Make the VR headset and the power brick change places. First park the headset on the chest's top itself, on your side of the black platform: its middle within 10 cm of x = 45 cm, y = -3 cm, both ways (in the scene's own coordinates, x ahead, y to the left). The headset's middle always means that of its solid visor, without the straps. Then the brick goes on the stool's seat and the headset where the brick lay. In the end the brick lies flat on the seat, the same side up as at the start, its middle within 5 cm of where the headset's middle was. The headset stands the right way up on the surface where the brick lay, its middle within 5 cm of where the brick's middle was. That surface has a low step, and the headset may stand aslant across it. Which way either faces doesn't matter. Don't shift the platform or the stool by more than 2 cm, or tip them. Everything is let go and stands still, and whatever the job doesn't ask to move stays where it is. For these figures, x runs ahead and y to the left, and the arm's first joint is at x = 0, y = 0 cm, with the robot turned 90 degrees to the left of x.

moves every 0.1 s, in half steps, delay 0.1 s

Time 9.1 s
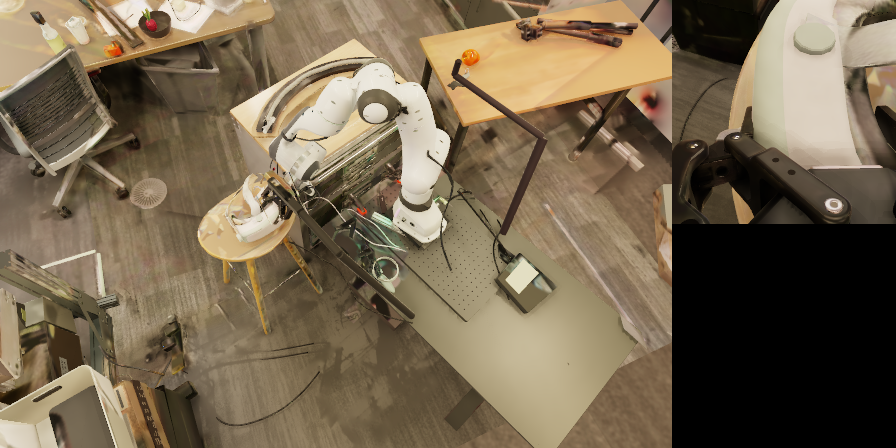C563 R431866445441560445432500573083e528730477

R520460530500498500490
R529422557500492500490
R540386576498488500490
R546350593498480502490
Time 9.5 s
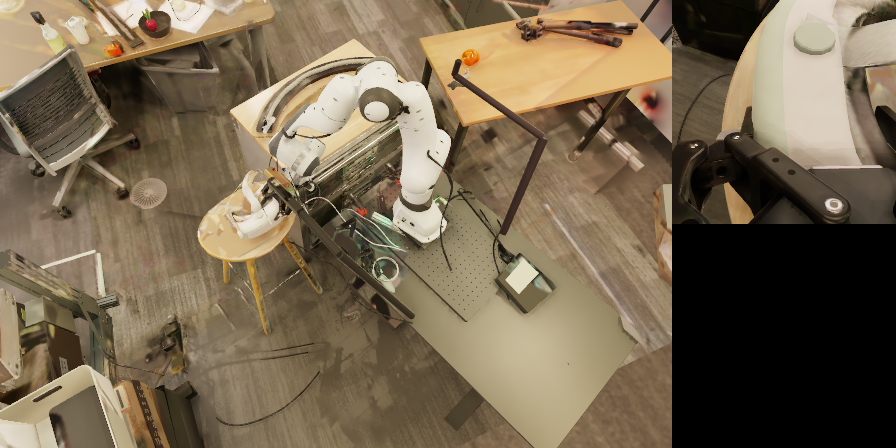C563 R432862451444560443428499570083e533727477

R549328601498476502490
R560328611500474502490
R567338615500474500490
R582366625500476500490
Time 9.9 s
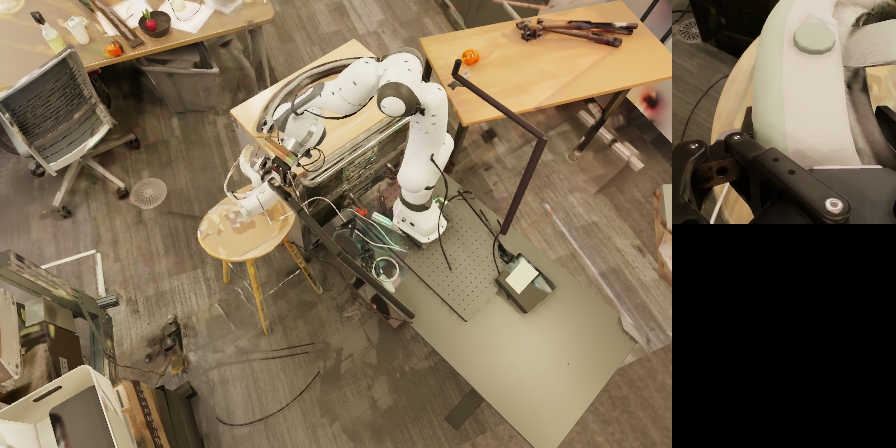C563 R436839468451560436419496558083e547720476

R591392634498480500490
R598424641498488500490
R601448647498492500490
R604468644498494500490
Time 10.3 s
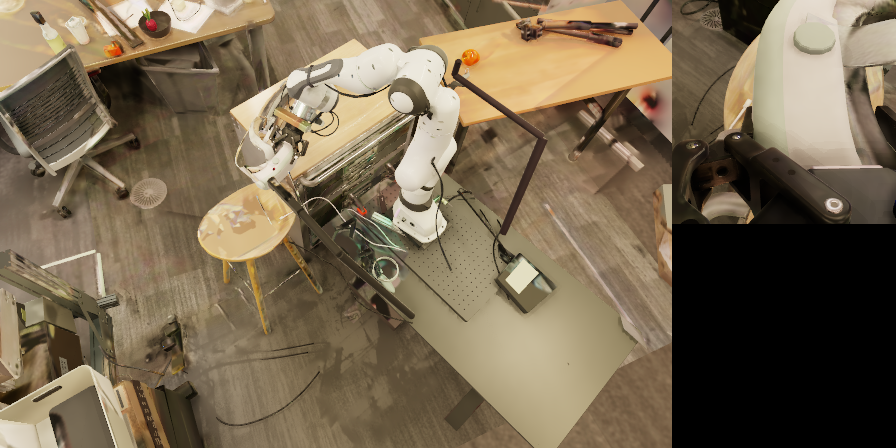C563 R451827491457561433414495550083e556717476

R606478642498494502490
R610486640496492502490
R610492638496490500490
R609498636494488499490
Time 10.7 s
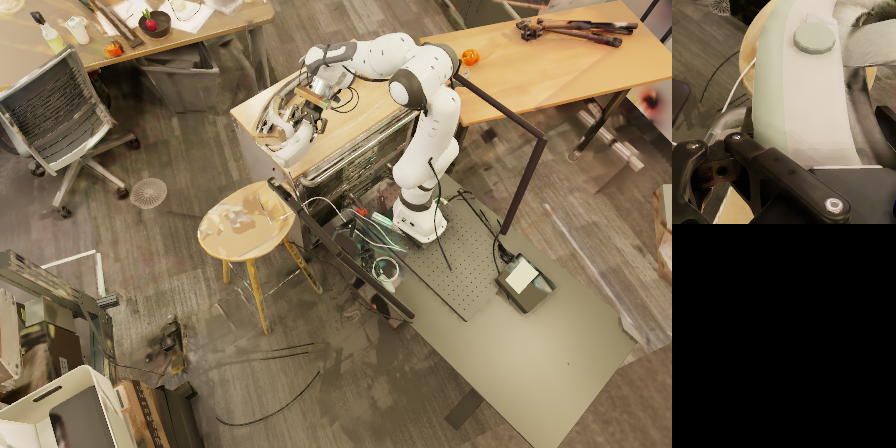C563 R469826513460562433412494547083e559717481

R607506632494486499490
R602510624494486499490
R597514617492486497490
R588518606492486497490
